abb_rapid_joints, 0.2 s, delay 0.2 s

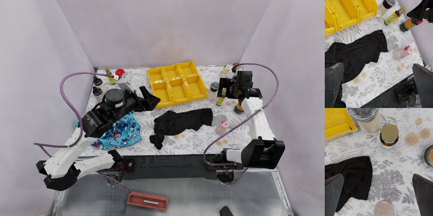R joints -5 73 68 -40 -2 3, 338 -328 211, 71 -3 -71, -10 -99 -5, 90. L joints -48 54 75 -38 -8 -39, 200 85 378, 75 -60 -29, -37 -73 57, 91. Camera -188 19 949, 51 2 -86, -1 -100 -3
T_ROB_R: MoveAbsJ [-5.1,73.0,67.6,-39.7,-1.7,3.2], vmax, fine, tool0;
T_ROB_R: g_MoveTo 89.9;
T_ROB_L: MoveAbsJ [-47.8,53.9,74.9,-38.1,-8.0,-39.5], vmax, fine, tool0;
T_ROB_L: g_MoveTo 90.6;

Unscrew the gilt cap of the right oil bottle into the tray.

T_ROB_R: MoveAbsJ [-6.1,78.0,63.4,-26.5,0.3,0.6], vmax, fine, tool0;
